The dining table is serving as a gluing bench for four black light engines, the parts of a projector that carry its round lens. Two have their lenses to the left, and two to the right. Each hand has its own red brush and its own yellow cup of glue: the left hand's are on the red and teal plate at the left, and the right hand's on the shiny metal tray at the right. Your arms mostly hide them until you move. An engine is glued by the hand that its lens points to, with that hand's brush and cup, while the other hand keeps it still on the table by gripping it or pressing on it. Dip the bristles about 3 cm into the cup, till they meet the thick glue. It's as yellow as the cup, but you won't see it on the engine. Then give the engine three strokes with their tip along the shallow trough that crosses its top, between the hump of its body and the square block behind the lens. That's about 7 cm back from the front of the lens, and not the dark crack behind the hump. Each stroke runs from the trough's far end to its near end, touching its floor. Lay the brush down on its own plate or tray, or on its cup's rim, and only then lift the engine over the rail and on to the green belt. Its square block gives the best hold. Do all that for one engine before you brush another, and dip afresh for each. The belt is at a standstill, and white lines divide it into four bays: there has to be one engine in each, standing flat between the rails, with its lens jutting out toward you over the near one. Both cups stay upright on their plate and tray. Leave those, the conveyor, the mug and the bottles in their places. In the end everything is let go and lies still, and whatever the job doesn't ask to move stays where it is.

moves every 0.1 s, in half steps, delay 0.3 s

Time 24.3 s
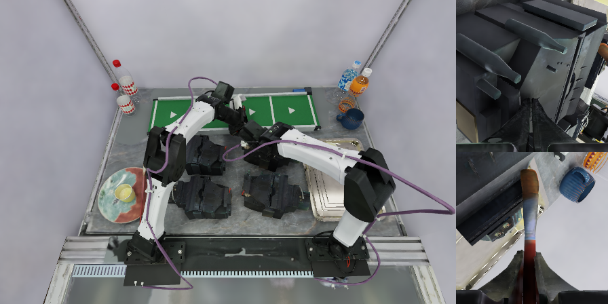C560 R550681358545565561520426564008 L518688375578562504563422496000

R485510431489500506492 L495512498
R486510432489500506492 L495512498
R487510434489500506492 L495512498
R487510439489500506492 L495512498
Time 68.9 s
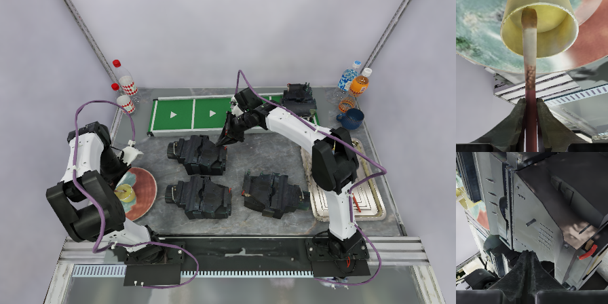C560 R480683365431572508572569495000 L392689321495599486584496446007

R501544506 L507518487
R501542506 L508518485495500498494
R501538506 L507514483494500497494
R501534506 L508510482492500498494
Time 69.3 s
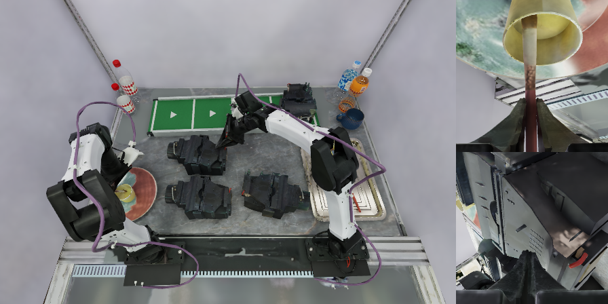C560 R481686365431572508572569495000 L392690321495599486584497446007

R501530506 L507482487495500498494
R503528505 L503454494
R503526505 L506422499498504501494
R503526505 L510394501500508504494
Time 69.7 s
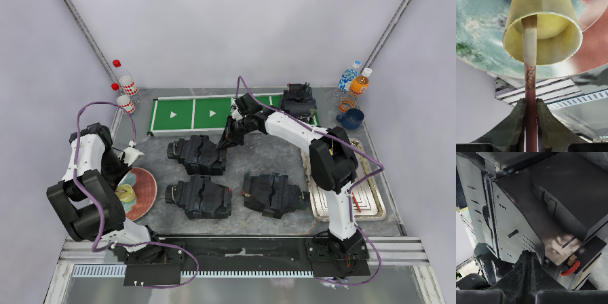C560 R480688365431572509572570495000 L392690321495599486584497446007

R503526505 L540388515508526511494
R503526505 L567388523517542518494
R505524504 L600402541528558526494
R505518502 L612412555537564530494
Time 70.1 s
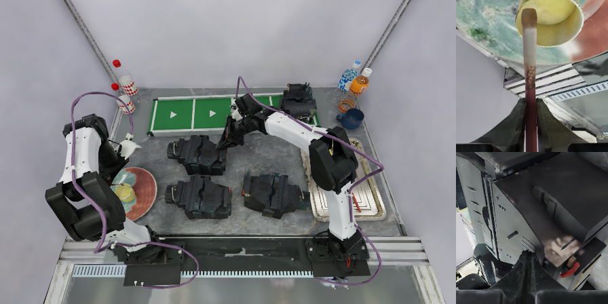C560 R480688365431572509571570495000 L392679326492599489582501442007

R507518501 L615428570540564533494
R506516499 L612440585545564533494
R506516499 L609446600549562532494
R508516498497500495500 L608446607553562530494
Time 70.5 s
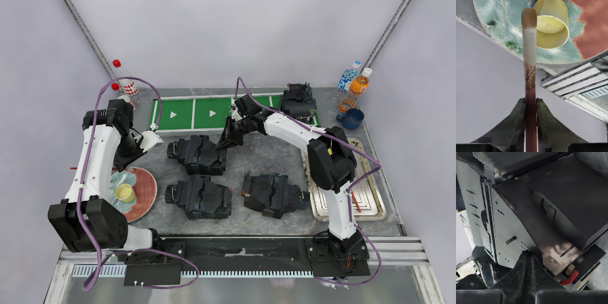C560 R480689366430570509571571497000 L412667334480598510554519418007

R508516498497500495500 L605458605552560529494
R508514498497500495500 L603468601548560526494
R507514496497500495500 L583498587537548523494
R506514494495500496500 L567518577531538520494
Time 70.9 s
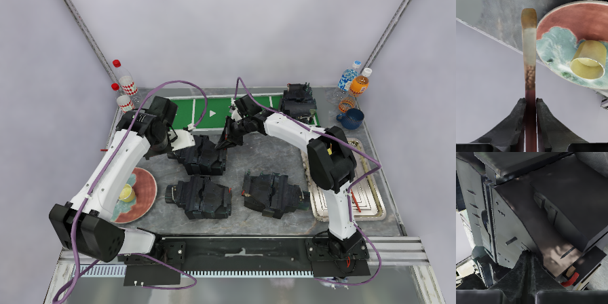C560 R480689366429570509570571498000 L432662347478590537518542411007

R506514494495500496500 L542536561522522515494
R506512494495500496500 L528544547516512512494
R504512495495500496500 L515526535513506507494
R504512495495500496500 L507508526512502505494
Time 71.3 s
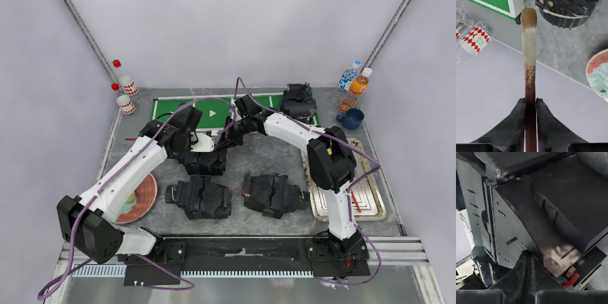C560 R479689366429570509570571498000 L444666356481583552495552415007

R504512495 L502494520511502503494
R504512495 L499492514509502504494
R504510498 L495494512507502505494
R504510498 L496496509507502505494
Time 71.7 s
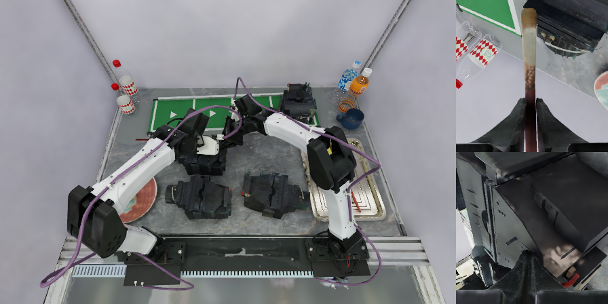C560 R479689366429570508570571498000 L446670359481582554493554416007

R505512497 L496496509506502506494
R504510498 L497496506505500504494
R504510498 L497494506
R503510496 L497496504
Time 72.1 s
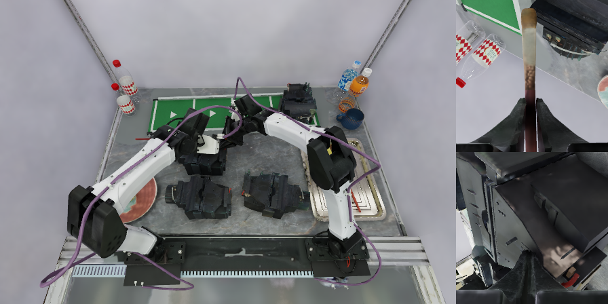C560 R479689366429570508570571498000 L446671360480581556492555417007

R503510496
R504510498
R504510498
R504510498
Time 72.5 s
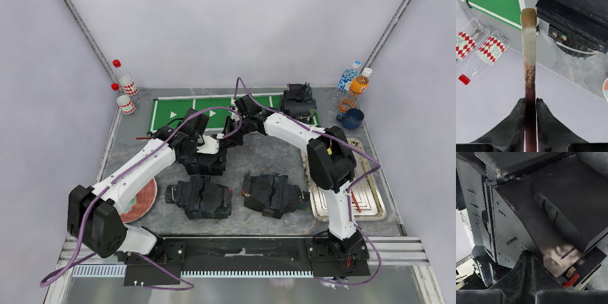C560 R479689366429570508570571498000 L446670361479579557491557418007

R504510498
R504510498 L505512502
R504510498 L510522506
R504510498 L508528507
R504510498 L507530508
R504510498 L505526504
R504510498 L504522503
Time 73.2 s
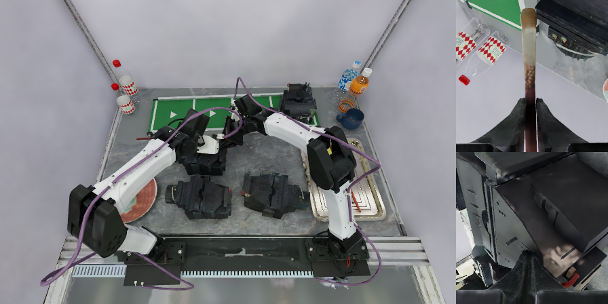C560 R479689366429570508570572498000 L446672361479580557491556418007

R504510498 L502522499
R504510498 L499522494500498500494
R504510498 L498518488
R504510498 L496520480
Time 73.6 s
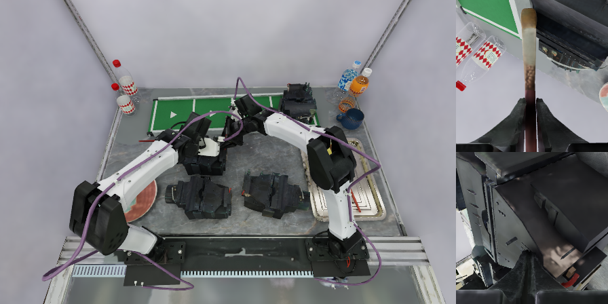C560 R479689366429570508570572498000 L446676361479580556491556417007

R504510498 L497520470
R504510498 L498518462494500497494
R504510498 L496518454489500497493
R504510498 L493518449487500498493
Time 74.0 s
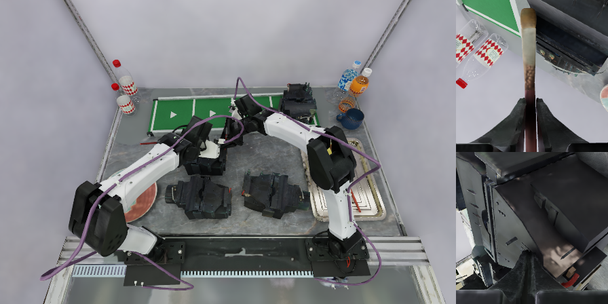C560 R479689366429570508570572498000 L446676361478577559490559420007

R504510498 L490518444487500498493
R504510498 L490518439487498498493
R504510498 L491516437487498498493
R504510498 L491516437487498498493
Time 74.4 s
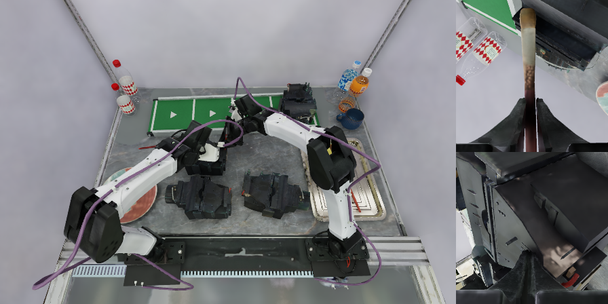C560 R479689366429570508570572498000 L446676357478577560490560420007

R504510498 L490516439487498498493
R504510498 L488516440488498499493
R503510496 L489514447490498499493
R503510496 L489512451490498499493
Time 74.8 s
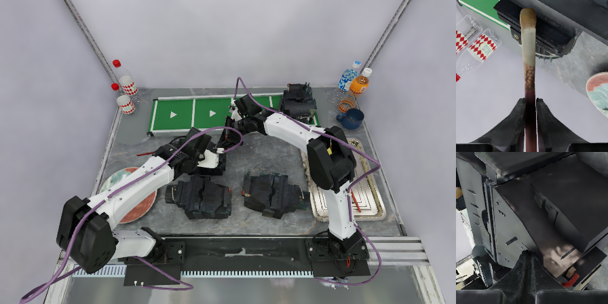C560 R479689366429570508570572498000 L445676351479577560490560420007

R504510498 L490508456490496499493
R504510498 L490502460490496499493
R504510498 L499486469494496497493
R504510498 L505470477496496493493
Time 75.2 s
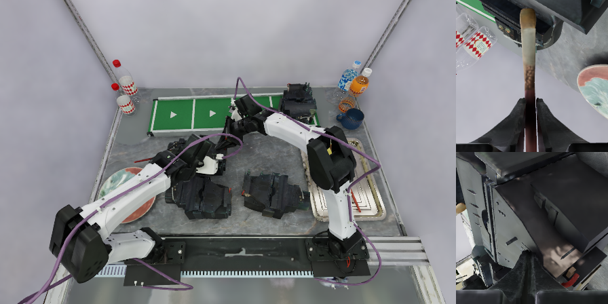C560 R479689366429570508570572498000 L445676346479577560489559420007

R504510498 L508460485498498492493
R504510498 L509452491499496494493
R504510498 L508448498501498493493
R505510497 L507448501499498494493
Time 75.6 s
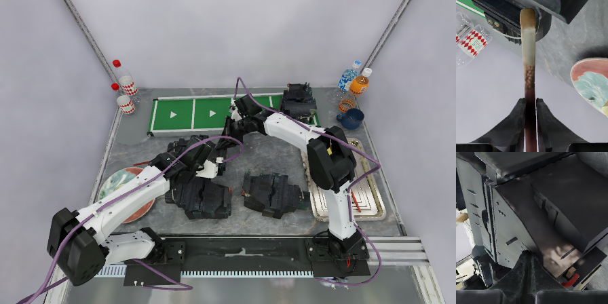C560 R479689366429570508570572498000 L445675343479578559489558419007

R504510498 L506450511499498494493
R504510498 L507452517
R504510498 L506462528
R505510497 L501468540495500496494
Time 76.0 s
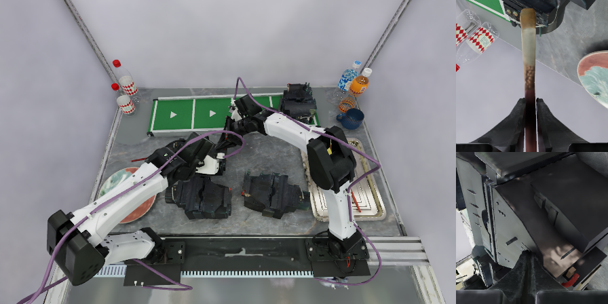C560 R479689366429570508570572498000 L447667344480577560490560420007

R504510498 L495484550
R504510498 L496494559495500498494
R504510498 L500506559
R504510498 L507510560498502496494
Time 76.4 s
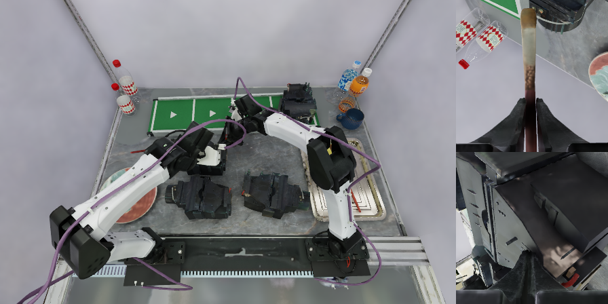C560 R479689366429570508570572498000 L447663350480578560492560420007

R504510498 L510514552
R504510498 L510516544502502495494
R504510498 L510510535502502495494
R504510498 L507510526
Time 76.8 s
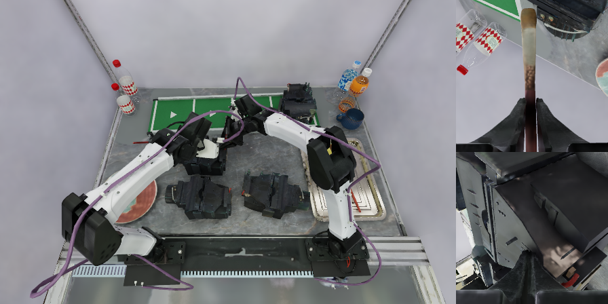C560 R479689366429570508570572498000 L446668356477580556490555417007

R505510497 L505504518
R504510498 L502500512502500495494
R504510498 L500500509
R504510498 L501500506
